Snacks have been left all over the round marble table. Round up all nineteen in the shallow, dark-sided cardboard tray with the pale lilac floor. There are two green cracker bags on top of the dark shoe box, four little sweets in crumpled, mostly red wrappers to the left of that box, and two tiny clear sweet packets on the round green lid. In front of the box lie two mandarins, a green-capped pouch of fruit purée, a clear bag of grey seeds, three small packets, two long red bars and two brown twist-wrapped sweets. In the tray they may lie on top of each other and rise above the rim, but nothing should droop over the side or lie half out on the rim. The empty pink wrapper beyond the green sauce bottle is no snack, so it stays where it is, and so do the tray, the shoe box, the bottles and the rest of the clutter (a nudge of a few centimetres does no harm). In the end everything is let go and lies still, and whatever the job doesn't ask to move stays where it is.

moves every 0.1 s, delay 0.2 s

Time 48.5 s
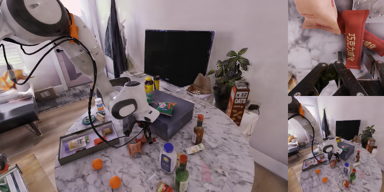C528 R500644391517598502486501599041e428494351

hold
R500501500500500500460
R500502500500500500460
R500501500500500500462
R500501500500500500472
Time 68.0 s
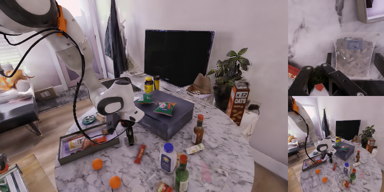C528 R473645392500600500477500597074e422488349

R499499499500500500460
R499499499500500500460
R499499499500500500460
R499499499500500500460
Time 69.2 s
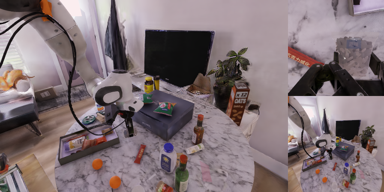C528 R471627396502600501471499596054e415477342

R409475501498493502490
R409490500497493501490
R416509500497493500490
R422523503498494499490
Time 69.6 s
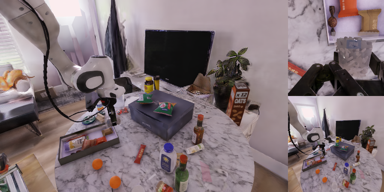C528 R445617400500600501462498593054e404468334

R445538503499496499490
R466550502
R488549501
R501544501
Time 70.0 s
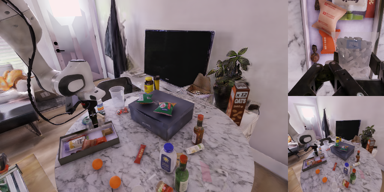C528 R422624401498600501455499589054e398469336

R507533504
R507524508
R506515509
R504509509
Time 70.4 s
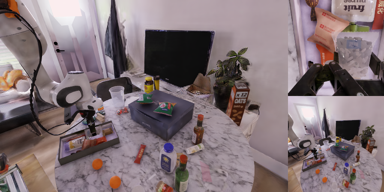C528 R422635399500600499457501590054e398474343

R503506508
R502505507
R502505506
R502505505
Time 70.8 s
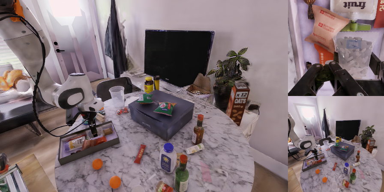C528 R422636400500600499457500590054e399476345

R502504503500499500526
R502503502500499500526
R501501501500500500526
R500500500500500500519
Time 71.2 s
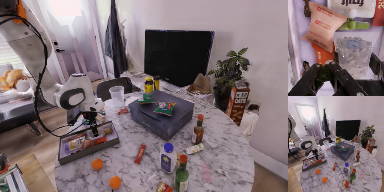C528 R423637402500600500456500590060e399477346

R499499499500500500510
hold
hold
hold
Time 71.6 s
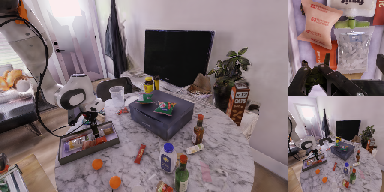C528 R423638402500600500456500590080e399477346

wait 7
R500487499
R500475499
R516460491500494500500
R531449480499488500500
R553455465498479500500
R569464454498473501500
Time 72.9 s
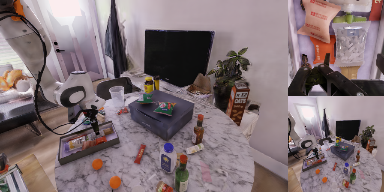C528 R427631403501600502452499588080e401474342

R579478448497468501500
R583487446497465501500
R582494448497463501462
R578497452497462502462
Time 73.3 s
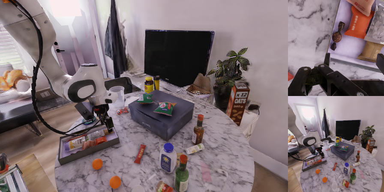C528 R450623391502600502429500571080e409468333

R575504457497464502465
R575510462498467502475
R561524473498475502485
R547538481498483502494
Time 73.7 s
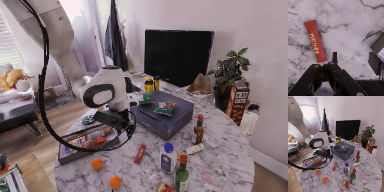C528 R475623375502600502409501542048e421469328

R527544493497490502500
R514545502498494502500
R507542508499496501500
R505539509
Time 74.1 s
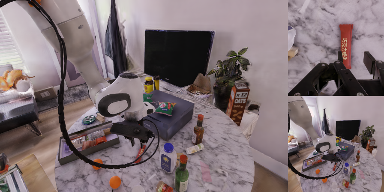C528 R485632368500600500404500529042e431474329

R506533507
R507528506
R508521505
R508516505
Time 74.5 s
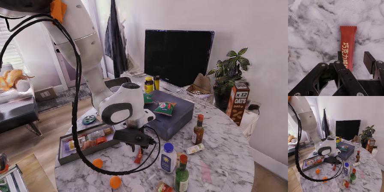C528 R485641369500600499404500527042e435480333

R508511504
R507507504
R506505504
R506505504
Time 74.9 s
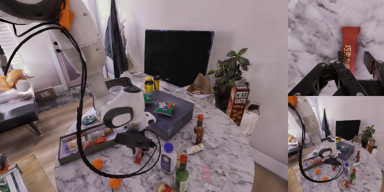C528 R485644369500600499404500527042e437483335

R505505504
R505505503
R503504501
R502503501
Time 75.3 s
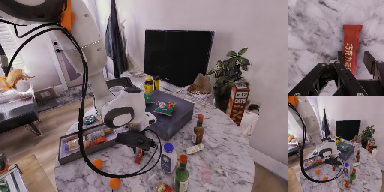C528 R486644370500600500404500527042e438484335

hold
hold
hold
hold
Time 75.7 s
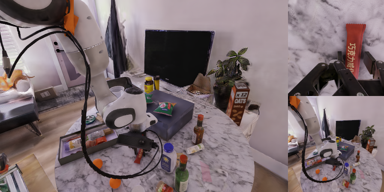C528 R487645370500600500404500527042e439485335

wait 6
R499499499500500500460
R499499499500500500460
R499499499500500500461
R499499499500500500471
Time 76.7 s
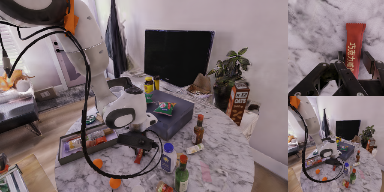C528 R487645370500600500404500527029e439485335

R499499499500500500476
R499499499500500500477
R499487499500500500477
R499475499
R494453501500504500490
R489433501499507501490
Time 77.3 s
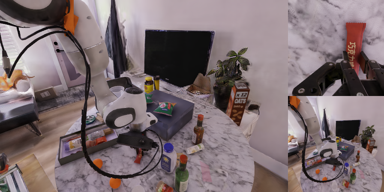C528 R488644371500600501404500527024e437483334

R469424509499515501490
R450422518499521502490
R429438527498525502490
R416456531498528502490
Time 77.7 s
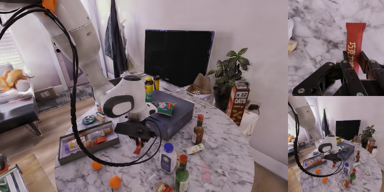C528 R485627375501600502407501537024e428474330

R412475532497530501490
R414488532497532501490
R418495532497532501490
R422498533497532501490
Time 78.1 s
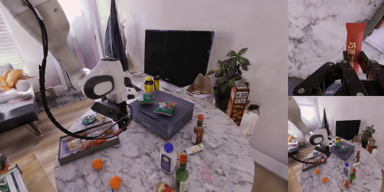C528 R459617389500600503420499561024e413466327

R425503534497531500490
R427509535497529500490
R441525530497524499490
R456540527497520499490
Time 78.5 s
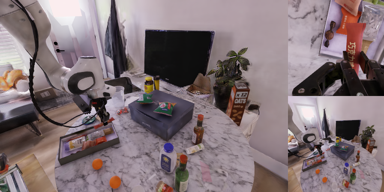C528 R434617400499600502442497581024e405466331

R478545519498514499490
R494545514498509498490
R503537510498506498490
R505528509499504499490
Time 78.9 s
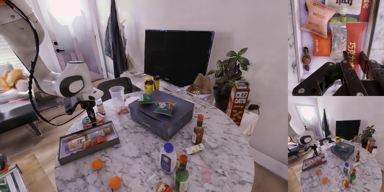C528 R422626405499600501453499588024e400470338

R503517509500504499490
R501509509500503500490
R501505508
R500503507
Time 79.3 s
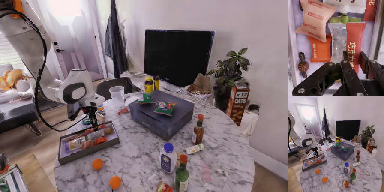C528 R423633405500600500454500589024e400474343

R501504506
R500504506
R500504505499503500514
R500504503499502500514
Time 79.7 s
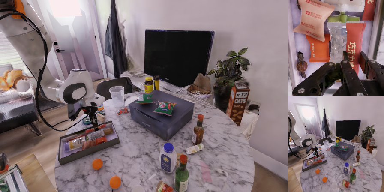C528 R423633406500600500455500589024e400475344

R500503501499501500514
R499501499499500500507
R500500499
hold
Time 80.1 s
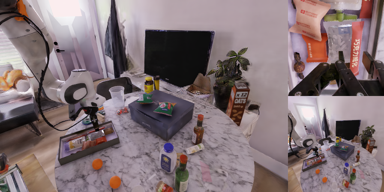C528 R423634407500600500456500590038e401476345

R500498499
R500499498
R500499498
R500499498
R500498499
